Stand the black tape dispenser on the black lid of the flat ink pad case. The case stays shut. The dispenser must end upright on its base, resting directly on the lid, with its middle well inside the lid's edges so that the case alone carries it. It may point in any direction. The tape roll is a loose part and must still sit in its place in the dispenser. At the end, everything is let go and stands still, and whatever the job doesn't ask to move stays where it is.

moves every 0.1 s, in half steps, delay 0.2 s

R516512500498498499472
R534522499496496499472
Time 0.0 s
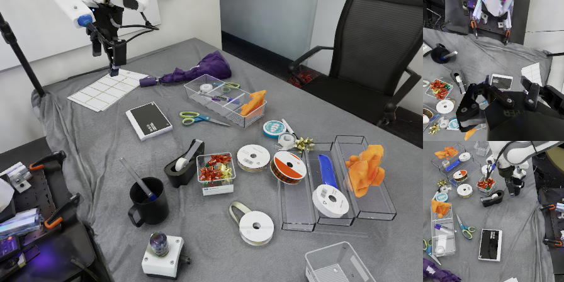C541 R427578415466594508440472575087e349475359

R571548499490490499475
R605568496484484498485
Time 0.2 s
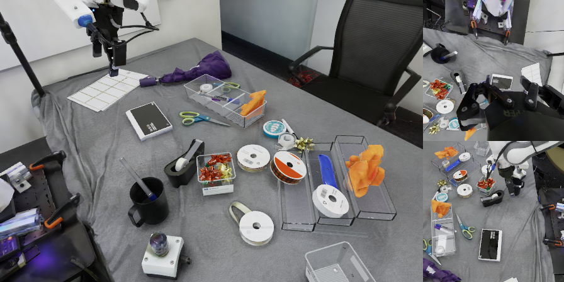C541 R427578415466594508440472575079e349475360

R635590494478478498500
R654606493473474499500
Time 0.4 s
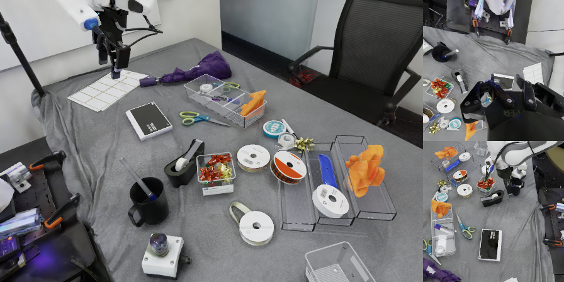C541 R431581415466594506438474574061e353475362

R660618493469470500500
R662622492467468499500
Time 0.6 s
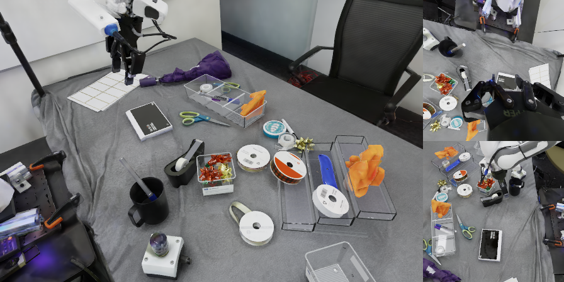C541 R439587414467594499435478572059e360477368

R657628488467468499500
R653630487467470499500
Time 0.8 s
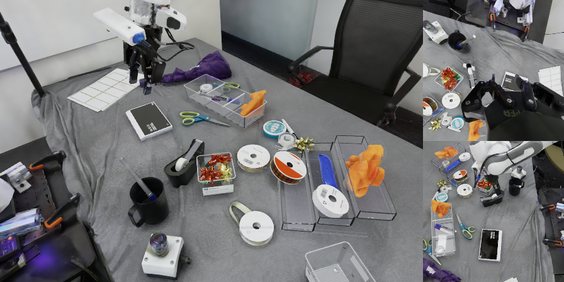C541 R449595413468594490430484569059e371481375

R640632483469472500500
R628632480473474499500
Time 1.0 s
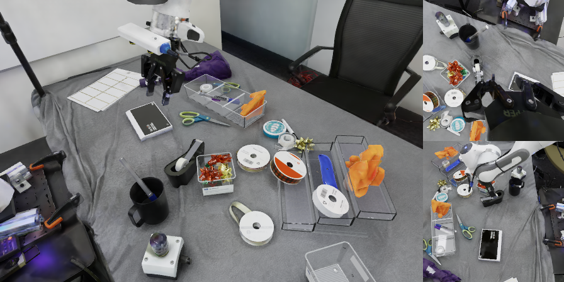C541 R458605412470593480425490565059e381488383

R604620477478478498500
R583608478484482500500
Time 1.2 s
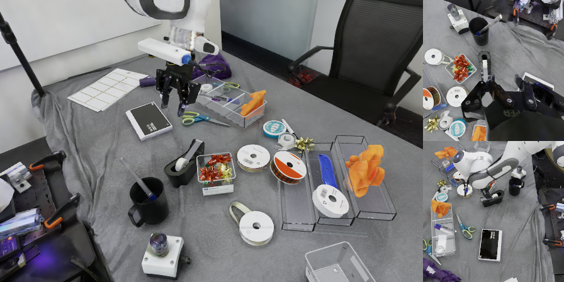C541 R467615411471591471420494560059e389496389

R560580479490488499500
R546556484494492498500
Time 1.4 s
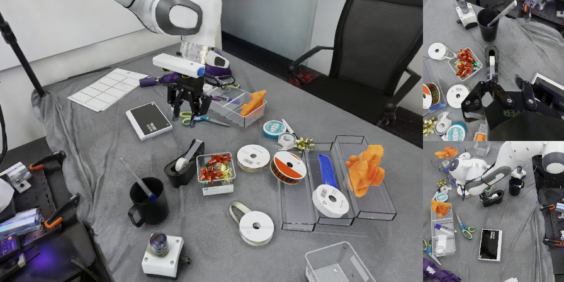C541 R473625409473589464418498557059e395504393

R534528489496494499500
R527508493
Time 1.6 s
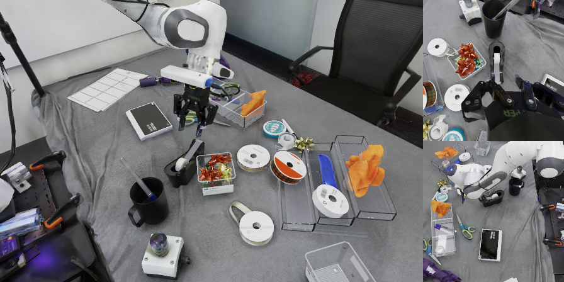C541 R476632408474588461416499555059e399509396

R522496496
R518494497
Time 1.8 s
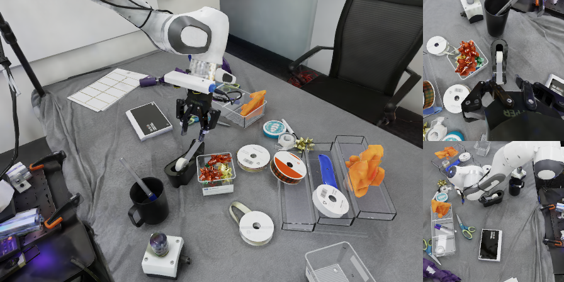C541 R477635407474588460416500554059e400511396

R514494496
R510498494
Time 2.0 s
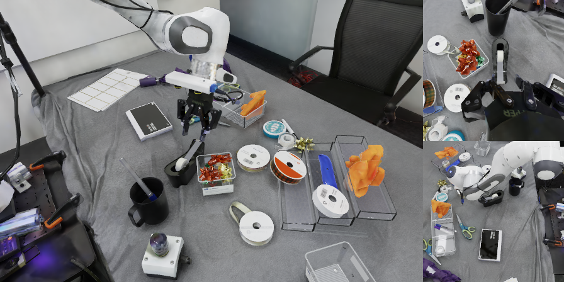C541 R478635407475588460416500554059e400512397

R505500495
hold
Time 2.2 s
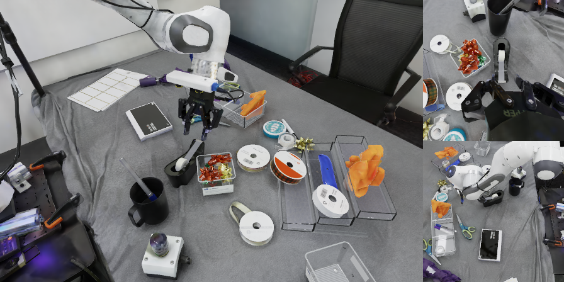C541 R479634407475588460415500553059e401512396

hold
hold
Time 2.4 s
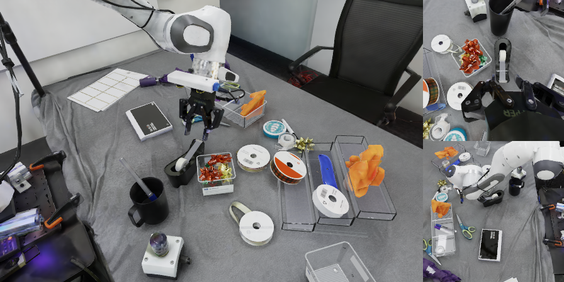C541 R480634407476588460415500553059e401512396

R496496499
R496496499
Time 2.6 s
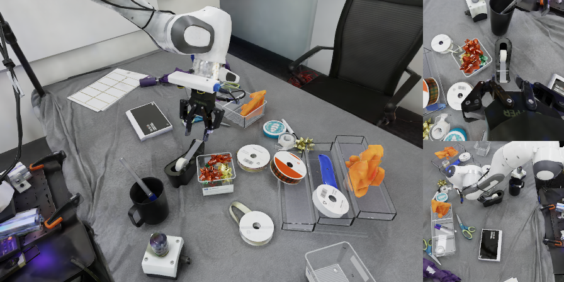C541 R480634407476588460415500553059e401512397

R498496501
R498498501
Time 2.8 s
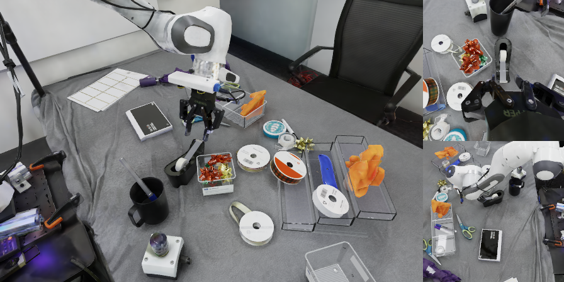C541 R480634407475588460415500553059e401512397

hold
hold
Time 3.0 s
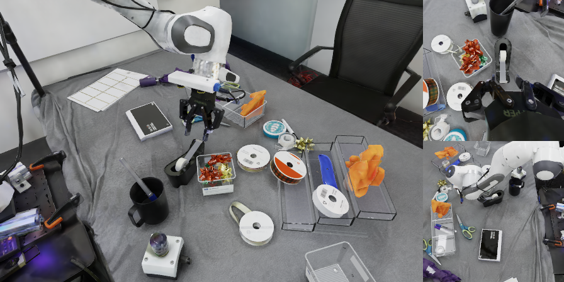C541 R480634407475588460415500553059e401512397

hold
R494518492
R490536485
R483562472
R479584463
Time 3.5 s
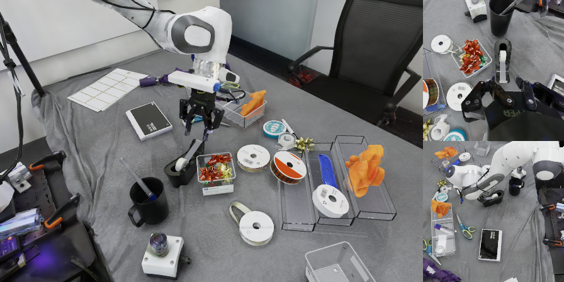C541 R479635407475588459415500553059e401513397

R482588462
R484582462
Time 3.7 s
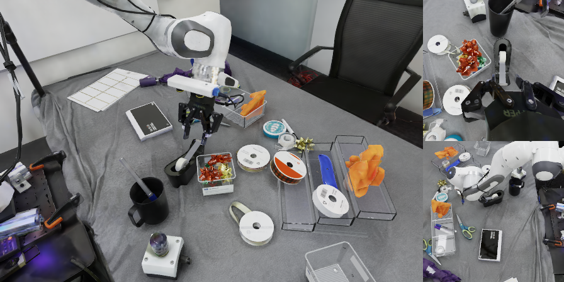C541 R478638405474587459415499553059e402514397

R489562472
R493544479504500495500
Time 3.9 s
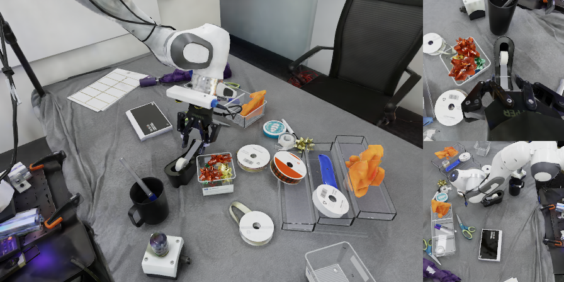C541 R476645402473587459415499553059e403515397

R497526489504500495500
R500514494504500495500
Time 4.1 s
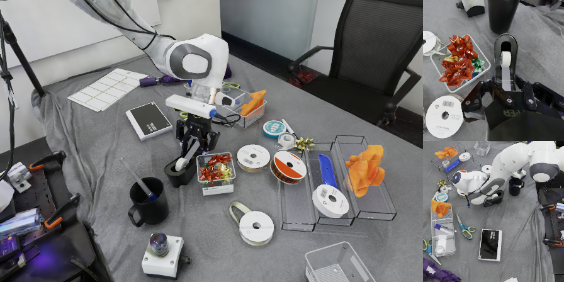C541 R475649400473587458415499553059e404517397

R501508496504500495500
R502506499504500495500
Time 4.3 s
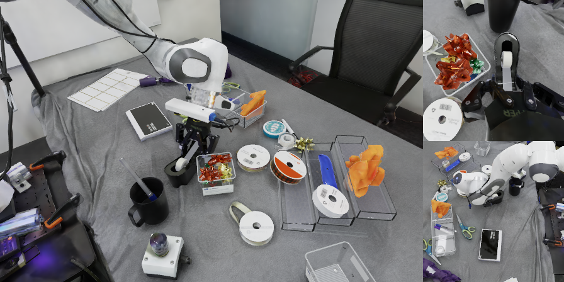C541 R475651399473587458415499553059e404517397

R502506499504500495500
R499504498
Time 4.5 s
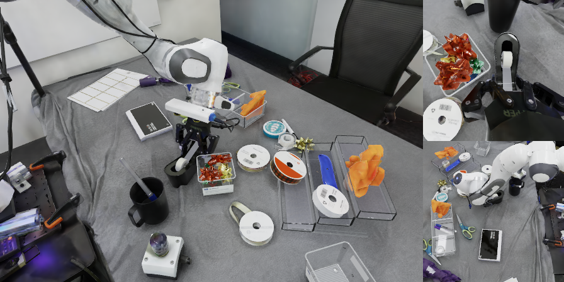C541 R475651399473587459415499553059e404518397

hold
R497496497
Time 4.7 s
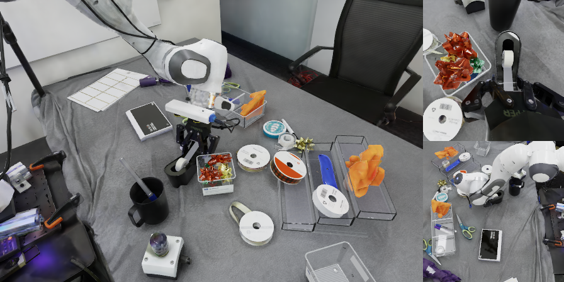C541 R475652399474588459415500553059e404517397

R498496499
R498494499
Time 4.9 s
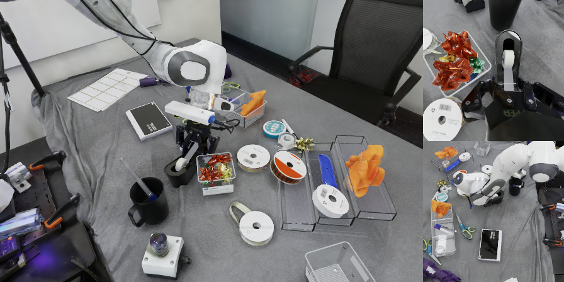C541 R475653399475588459415500552059e404517397

R498494501
R499496502
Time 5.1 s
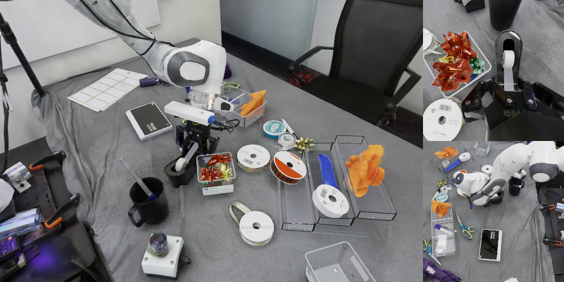C541 R475652399475588460415500553059e404517397

hold
hold
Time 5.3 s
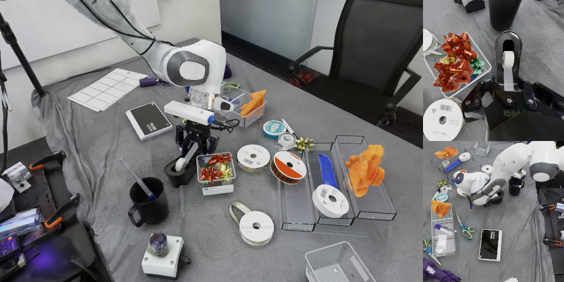C541 R475652399475588460415500553059e404517397

hold
hold
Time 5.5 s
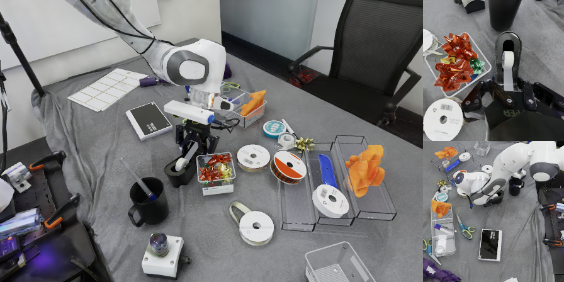C541 R475652399475588460415500553059e404516396

R499502502500500500460
R499502502500500500460
R499500502500500500460
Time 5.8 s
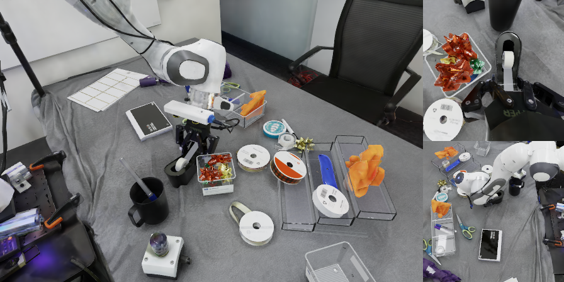C541 R475652399475588460415500553058e404516396

R501502498500500500460
R501502498500500500460
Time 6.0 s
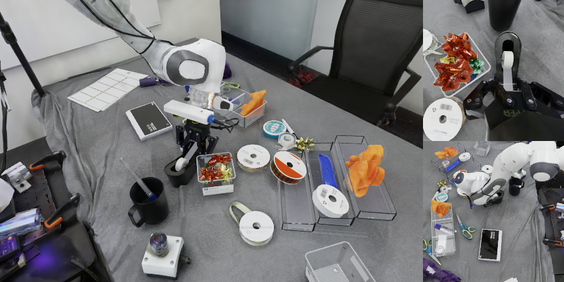C541 R475652399475588460415500553050e404516396

R501502498500500500460
hold
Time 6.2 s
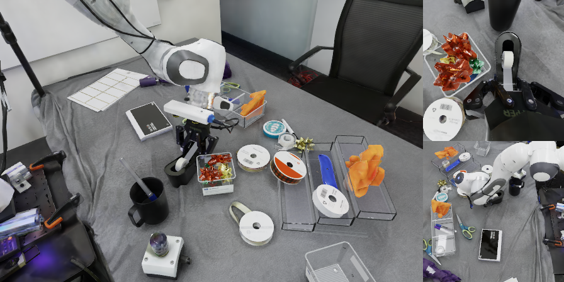C541 R475652399475588460415500553050e404516396

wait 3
R498486501
R495472503
R487440509
R479410517
R457394550
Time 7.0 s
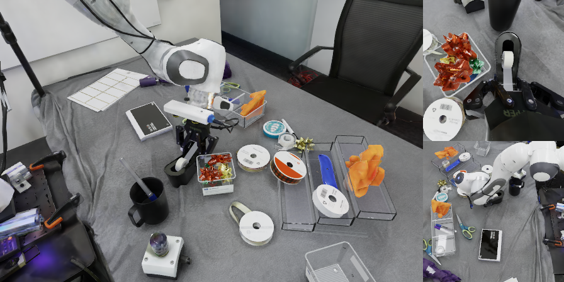C541 R475651399475588460415500553050e404516396

R432388580498496501490
R410410612498490501490
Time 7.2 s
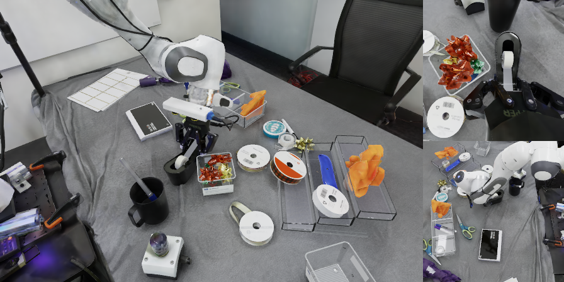C541 R475648400476589461415500553050e402514396

R398438627495484503490
R395460630495478503490
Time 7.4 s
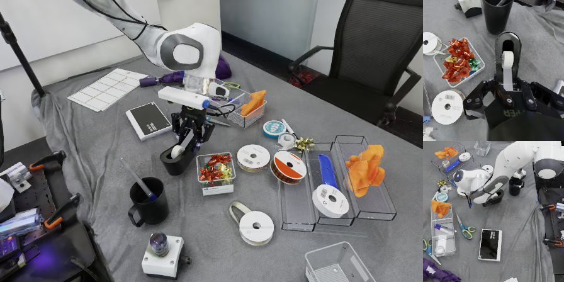C541 R471642406477589461414500551050e399509396

R398472625493474502490
R406476621494470500490
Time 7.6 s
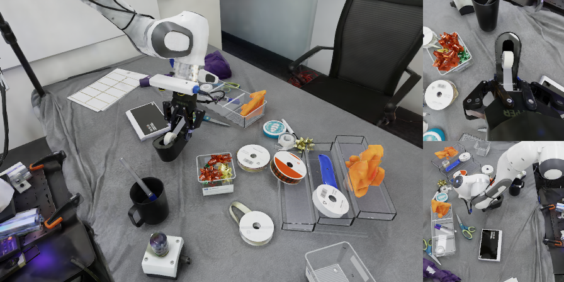C541 R464639417479589461412500547050e394506399

R411474618494466500490
R414472619494464500490
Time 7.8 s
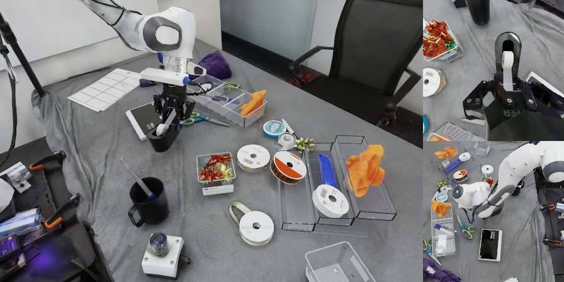C541 R457639427481589459409499541050e391505402

R416470622496464501490
R421472619496466501490
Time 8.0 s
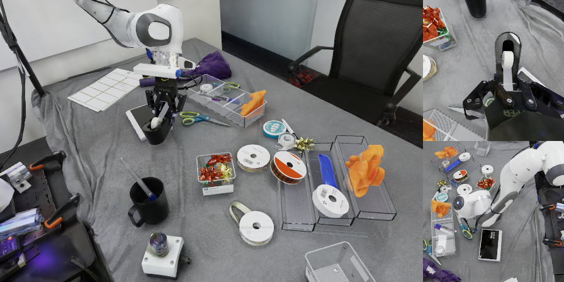C541 R450639437485589457405500532050e388505405

R427472619494470498490
R440482602494474498490
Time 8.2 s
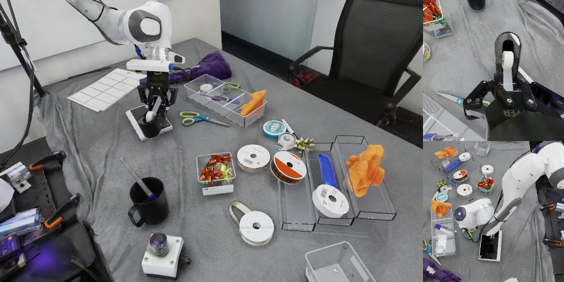C541 R443639447489589456402499522050e384505408

R452496588492480500490
R473510559492486500490
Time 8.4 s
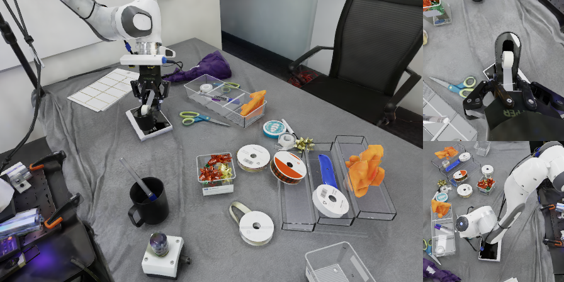C541 R437638456494590456401500514050e381506411

R489520538492492500490
R501514519492498500490
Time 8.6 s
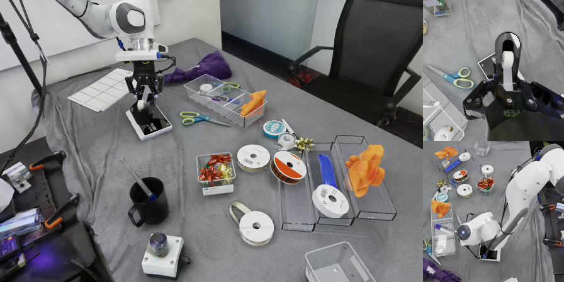C541 R432638462496590456400500508050e380506413

R507504510494500500490
R508494508
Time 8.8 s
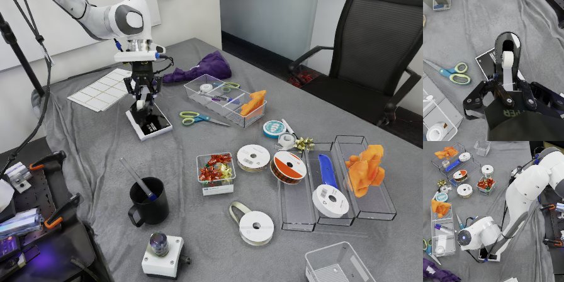C541 R430641465497589455400499505050e379508415

R508488508
R508484508
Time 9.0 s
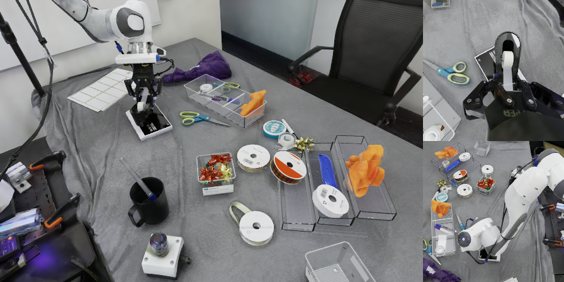C541 R430642465497589455400499505050e380510416

R508486508
R505488505
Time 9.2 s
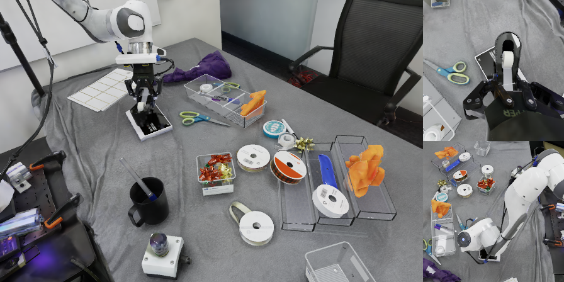C541 R431642465497589455400499505050e380510416

R503492503
hold
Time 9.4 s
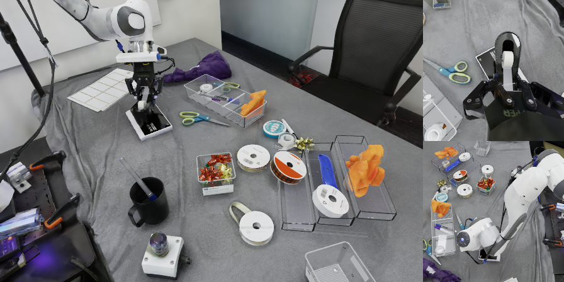C541 R431641466497589454400499505050e380510416

hold
hold
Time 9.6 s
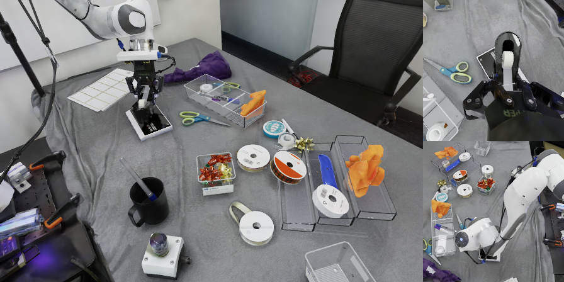C541 R432640466497589454400499506050e380510416

hold
hold
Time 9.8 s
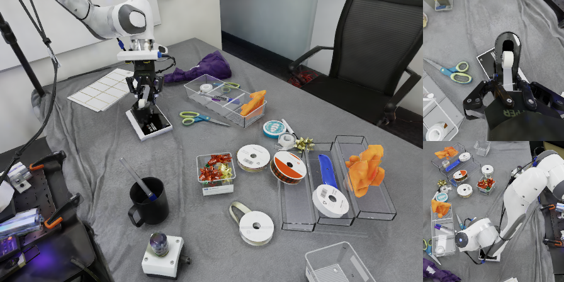C541 R432640466497588453400499506050e380511417

hold
hold
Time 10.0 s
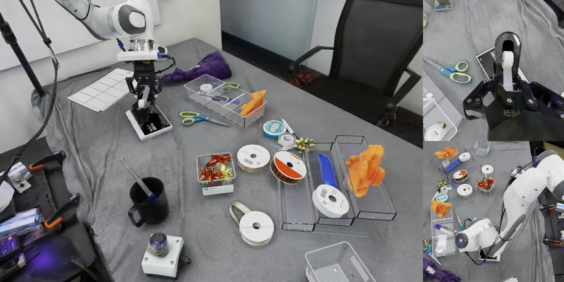C541 R431641466497588453400499505050e380511417

hold
hold
hold
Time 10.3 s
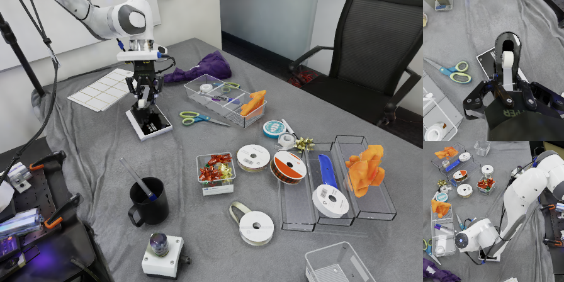C541 R431641466497588453400499505050e380511417

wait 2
R498508499
R498518499
R498528499
R500536500
R501538502
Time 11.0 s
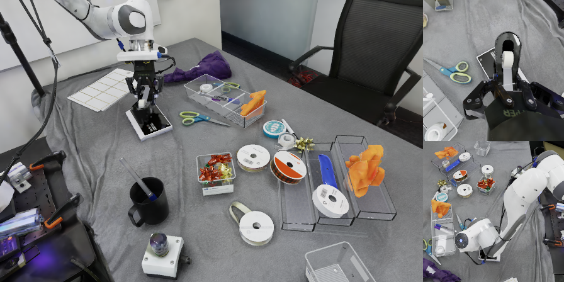C541 R431641466497588453400500505050e380511417

R503538505
R506532510
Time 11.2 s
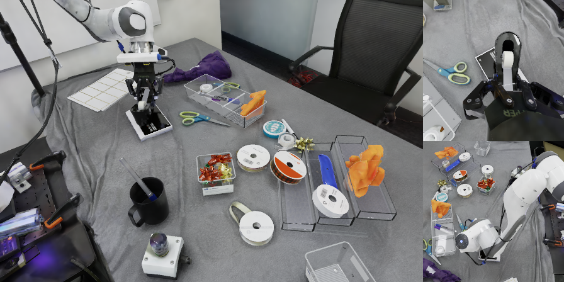C541 R431643465496588452400499506050e380512417

R507528510
R507520510
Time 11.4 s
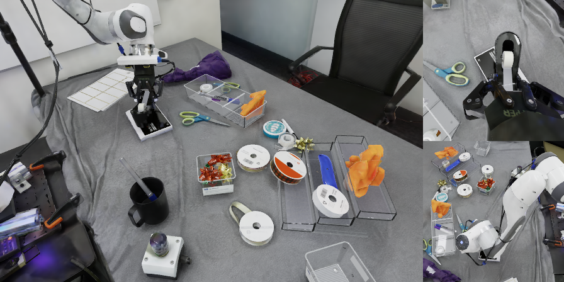C541 R430645465496587451400499506050e380513418

R507516510
R507514510
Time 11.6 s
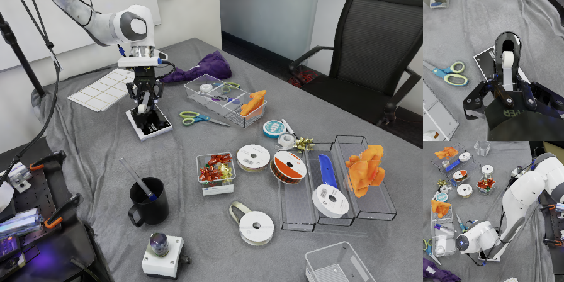C541 R430646465496587451400499506050e381514418

R507514510
R506514510
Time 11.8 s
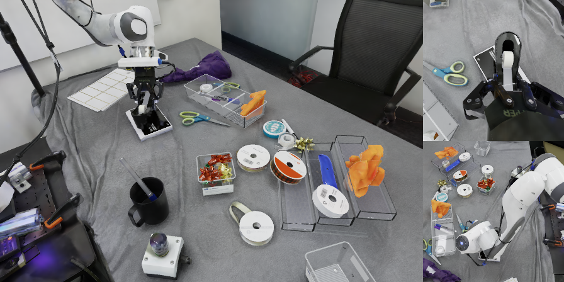C541 R431646465496587451400499506050e381514418

R504512507
R503508505
